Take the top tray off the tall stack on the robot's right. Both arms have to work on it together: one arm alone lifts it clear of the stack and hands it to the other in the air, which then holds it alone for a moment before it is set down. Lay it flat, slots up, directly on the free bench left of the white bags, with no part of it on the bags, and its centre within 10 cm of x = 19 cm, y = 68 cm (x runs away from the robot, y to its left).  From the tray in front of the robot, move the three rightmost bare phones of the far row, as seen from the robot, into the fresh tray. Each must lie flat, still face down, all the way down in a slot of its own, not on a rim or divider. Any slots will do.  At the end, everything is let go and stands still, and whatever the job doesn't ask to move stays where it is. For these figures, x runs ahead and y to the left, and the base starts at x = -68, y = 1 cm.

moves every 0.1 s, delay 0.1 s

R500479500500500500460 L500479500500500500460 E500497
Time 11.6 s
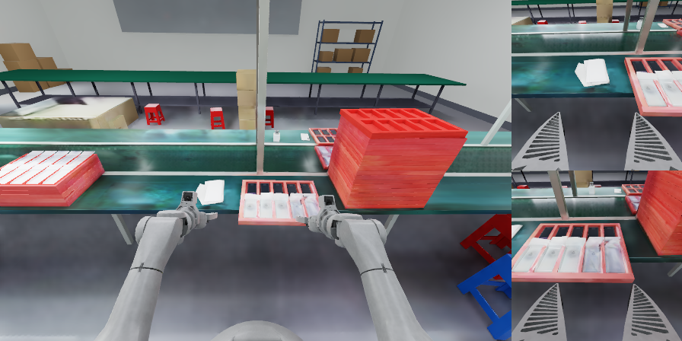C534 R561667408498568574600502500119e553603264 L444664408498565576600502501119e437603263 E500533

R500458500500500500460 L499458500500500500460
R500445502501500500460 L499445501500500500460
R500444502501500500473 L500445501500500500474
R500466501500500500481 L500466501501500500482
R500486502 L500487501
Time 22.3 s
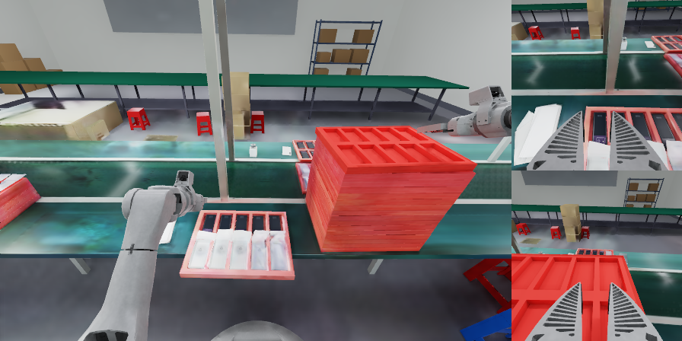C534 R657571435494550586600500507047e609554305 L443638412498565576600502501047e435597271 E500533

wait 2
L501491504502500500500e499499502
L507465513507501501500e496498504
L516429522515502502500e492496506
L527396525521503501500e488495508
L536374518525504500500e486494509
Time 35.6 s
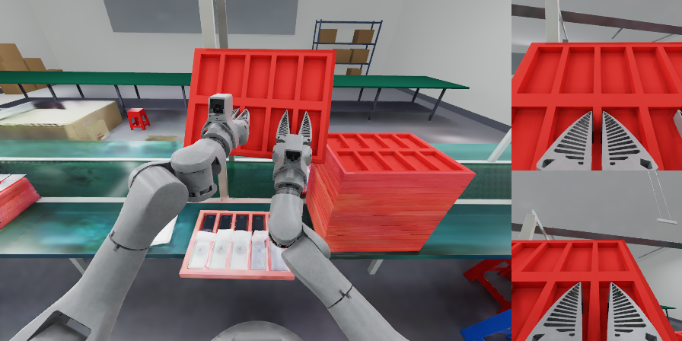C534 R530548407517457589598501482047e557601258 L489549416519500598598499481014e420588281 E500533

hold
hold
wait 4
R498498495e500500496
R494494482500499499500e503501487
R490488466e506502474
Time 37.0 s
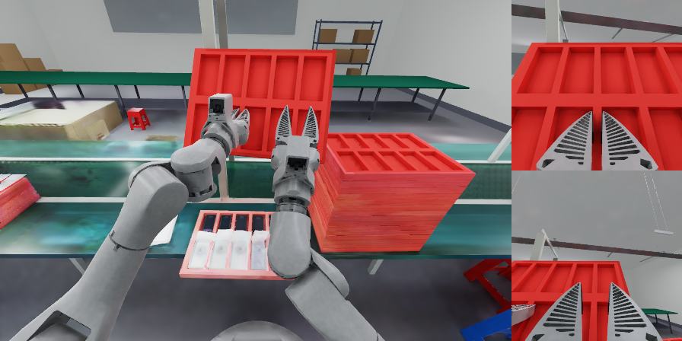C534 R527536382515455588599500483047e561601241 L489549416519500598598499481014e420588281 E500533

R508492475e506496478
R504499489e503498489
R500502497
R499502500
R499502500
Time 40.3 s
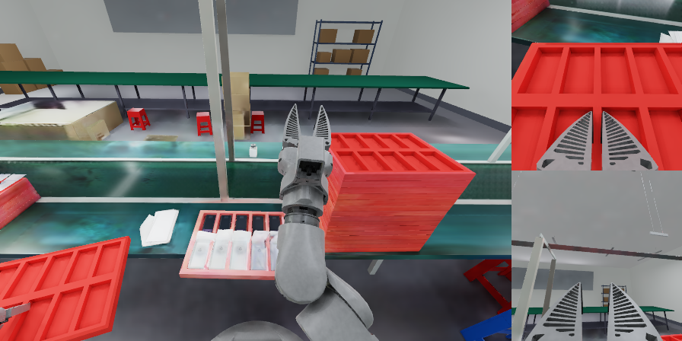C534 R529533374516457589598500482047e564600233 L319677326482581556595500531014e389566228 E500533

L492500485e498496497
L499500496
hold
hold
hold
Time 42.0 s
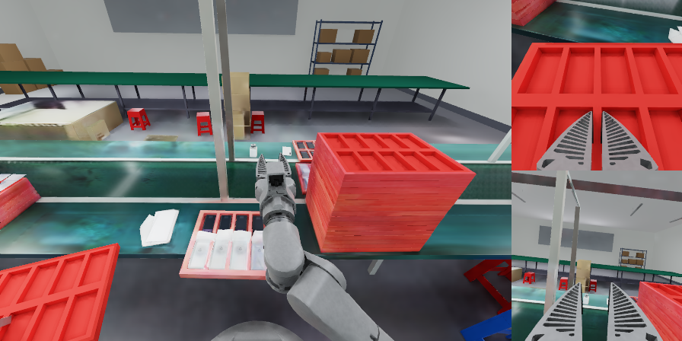C534 R511582396498498600599490502047e566602247 L316677320482582554595500532014e388563227 E500533

R483592522476493495500e506498534
R488590515476493495500e506497534
R492588508476493495500e507496534
R497583503476493495500e507494534
R501576497477494496500e507493534
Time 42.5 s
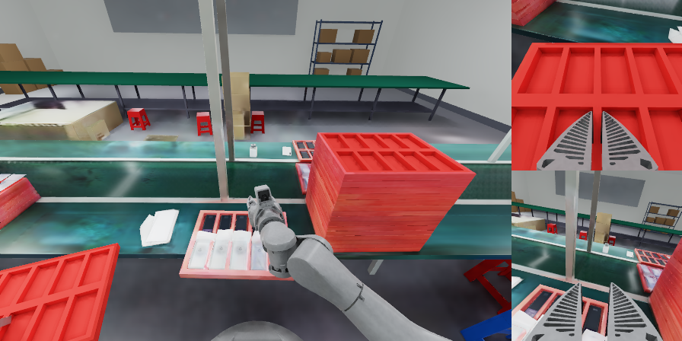C534 R502630402486541590597487521047e569600263 L316677320482582554595500532014e388563227 E500533

R504567492477495497500e506492532
R506559488478495498500e506491531
R506549485479495499500e506490530
R508539483480496500500e506489528
R507529483482497501500e505489525
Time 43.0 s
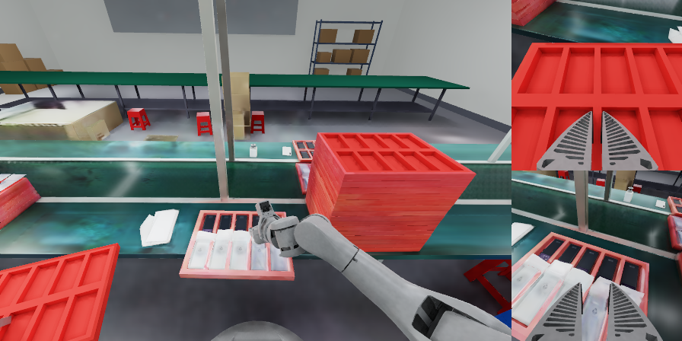C534 R503662394480574564594496534047e572597277 L316677320482582554595500532014e388563227 E500533

R507521484485498501500e505490522
R506514486487498502500e505490520
R505510487488498502500e504491517
R504506489491499502500e502492514
R502501494494499501500e502494510
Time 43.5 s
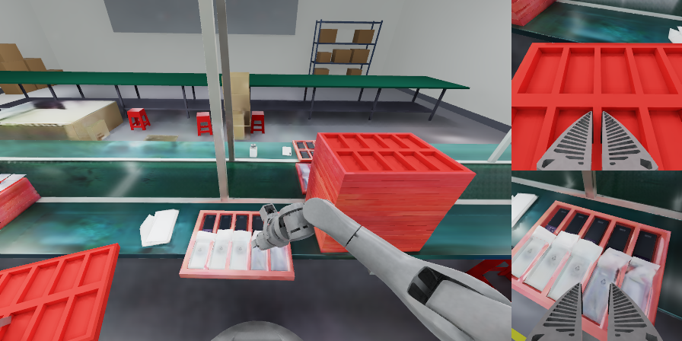C534 R505672384475587542592508538047e574592286 L316677320482582554595500532014e388563227 E500533

R502500497496500501500e501496507
Re500498504
hold
R501499502
R501499502
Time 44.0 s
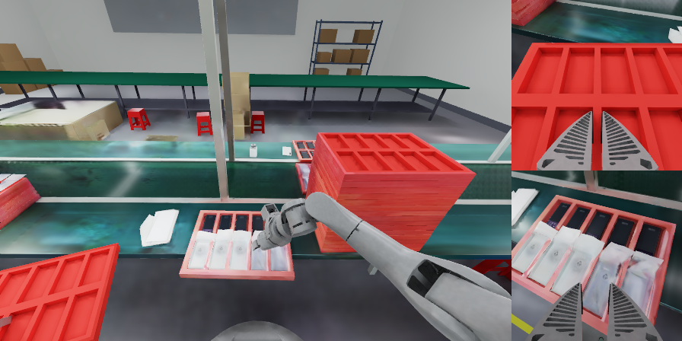C534 R505672383474589538592511538047e574591289 L316677320482582554595500532014e388563227 E500533

R501499502
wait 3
B504504497
B507508494
B509512491
B511515490
B512517489
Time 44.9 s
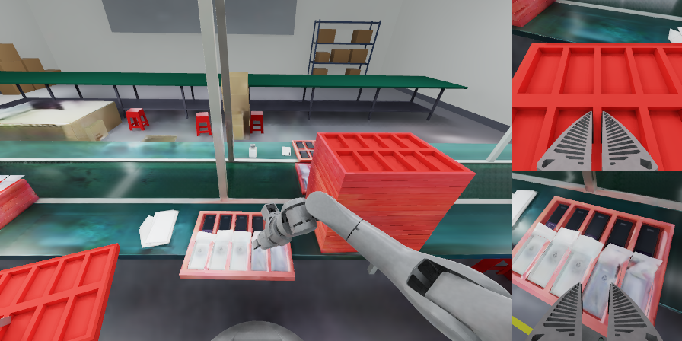C534 R505675378474589538592511537047e572594283 L315681316482582554595500531014e385567222 E500533

B512518489
B512519489
B512519489
B512519489
B512519489
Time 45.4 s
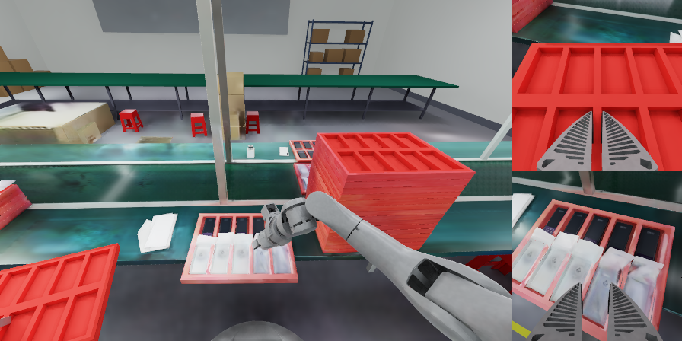C534 R505676378474589538592511538047e573595284 L315681315482582554595500532014e387567222 E500533

B512519489
B512519489
B512519489
B512519489
B512518489
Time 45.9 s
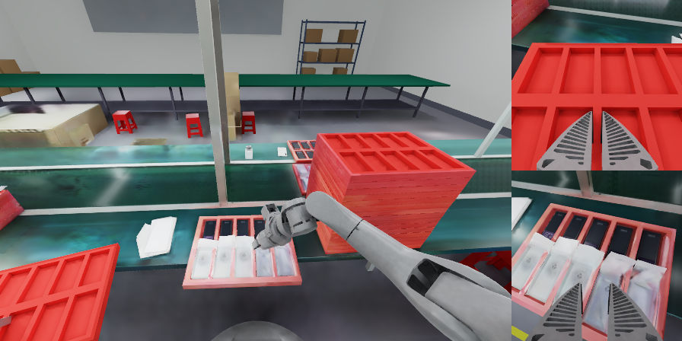C534 R506675377474589538592511537047e575594283 L316680315482582554595500532014e388566221 E500533

B512518489
B512518489
B512519489
B512519489
B512519489
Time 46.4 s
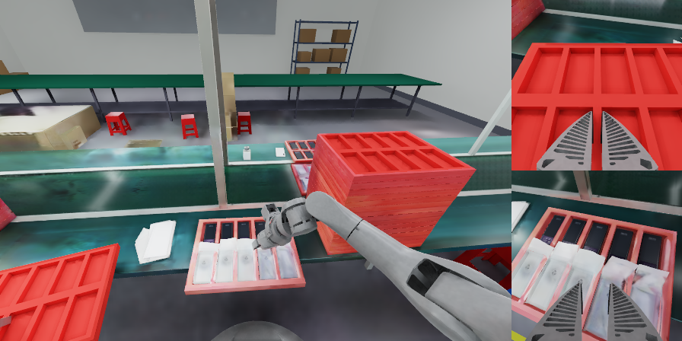C534 R509674375474589538592511537047e577593280 L319680314482582555595500531014e390566220 E500533

B513519489
B513519489
B512519489
B512519489
B512519489
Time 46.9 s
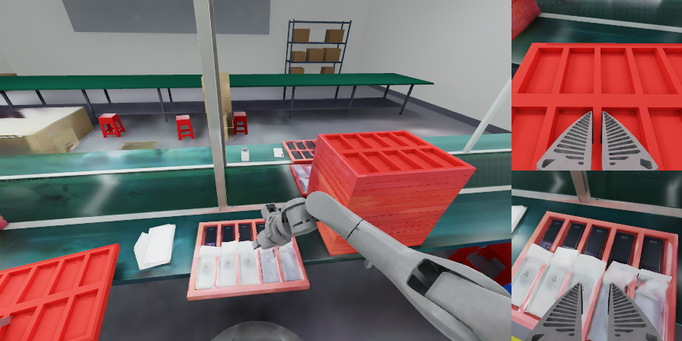C533 R506674380474589538592511537047e575593285 L316679317482582554595500532014e388565224 E500533

B512519489
B512519489
B512519489
B512519489
B512519489
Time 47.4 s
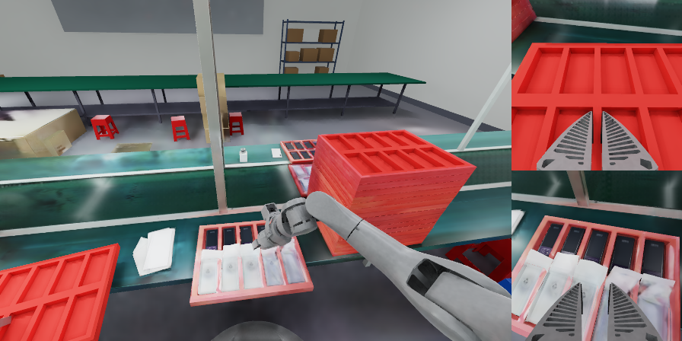C533 R504674378474589538592511538047e573593284 L314679314482582554595500533014e387566221 E500533

B512519489
B512519489
B512519489
B512519489
B512519489
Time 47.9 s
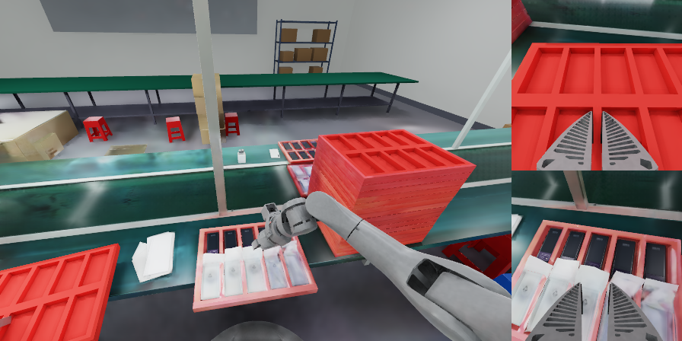C534 R505675380475589539593511536047e572594284 L314680321483582555595500530014e384566226 E500533

B512519489
B512518489
B512518490
B512519489
B512519489
